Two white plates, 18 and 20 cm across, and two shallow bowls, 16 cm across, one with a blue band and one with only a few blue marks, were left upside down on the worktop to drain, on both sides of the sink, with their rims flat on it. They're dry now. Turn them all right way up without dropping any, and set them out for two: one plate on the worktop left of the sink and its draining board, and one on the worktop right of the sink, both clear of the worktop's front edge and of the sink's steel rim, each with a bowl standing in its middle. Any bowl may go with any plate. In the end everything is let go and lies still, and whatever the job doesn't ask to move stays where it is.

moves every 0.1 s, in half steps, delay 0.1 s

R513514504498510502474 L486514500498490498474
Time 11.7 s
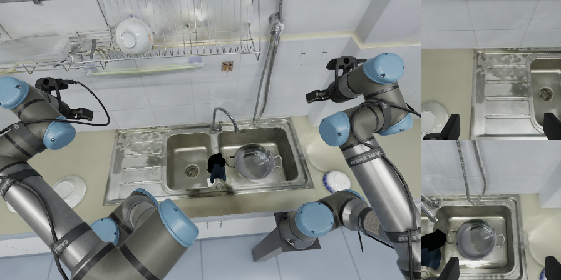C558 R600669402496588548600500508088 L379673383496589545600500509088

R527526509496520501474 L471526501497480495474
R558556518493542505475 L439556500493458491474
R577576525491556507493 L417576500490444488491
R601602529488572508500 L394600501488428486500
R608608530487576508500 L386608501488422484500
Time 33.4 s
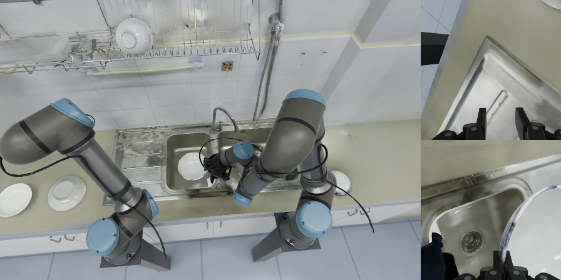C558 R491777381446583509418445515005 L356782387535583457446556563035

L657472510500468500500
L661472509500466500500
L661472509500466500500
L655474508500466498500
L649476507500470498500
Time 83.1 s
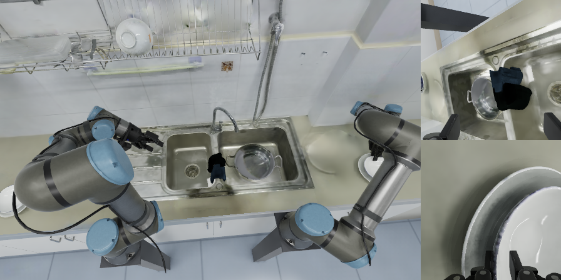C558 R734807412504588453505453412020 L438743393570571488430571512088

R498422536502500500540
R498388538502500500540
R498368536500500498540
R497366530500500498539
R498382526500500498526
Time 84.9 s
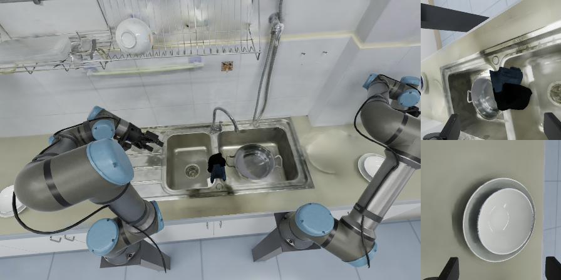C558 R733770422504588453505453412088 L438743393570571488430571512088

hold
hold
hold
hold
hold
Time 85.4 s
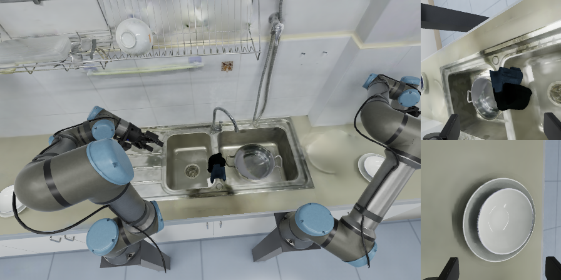C558 R733770422504588453505453412088 L438743393570571488430571512088

hold
hold
hold
hold
hold
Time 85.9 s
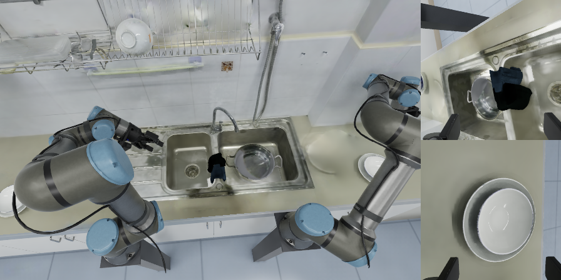C558 R733770422504588453505453412088 L438743393570571488430571512088

done
